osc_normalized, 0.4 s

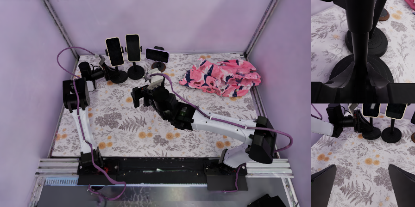R 260 77 301, 81 56 -15, 54 -82 -16, 86. L 560 263 62, 52 -85 -8, -83 -52 21, 16. Camera -185 -8 955, 50 3 -87, 1 -100 -3

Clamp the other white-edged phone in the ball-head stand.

[-0.065, -0.037, 0.010, 0.005, 0.000, -0.007, -1.00, 0.139, 0.089, -0.126, 0.012, -0.080, -0.048, 1.00]
